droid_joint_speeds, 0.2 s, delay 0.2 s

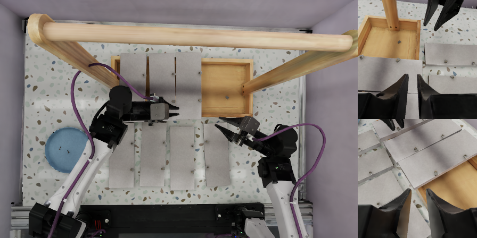R joints -6 84 47 7 -61 -25, 368 -197 171, 50 83 -25, 85 -52 -4, 22. L joints -26 117 88 4 60 19, 408 -49 183, 2 -98 -21, -100 -4 7, 15. Camera 378 -20 900, 1 -6 -100, -2 -100 5

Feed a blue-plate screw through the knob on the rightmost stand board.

[0.01, 0.01, 0.01, 0.01, 0.01, 0.01, 0.75, 0.00, 0.01, 0.01, 0.01, 0.00, -0.03, 0.84]
